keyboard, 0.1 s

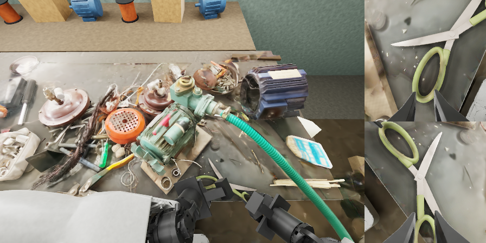R 187 507 26, -40 74 55, 60 -24 76, 22. L 49 505 58, 35 83 44, 40 30 -87, 20. Camera 556, -1 87 50, 100 1 0

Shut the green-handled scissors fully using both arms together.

R> a4 f8 w1 x1 L> x1
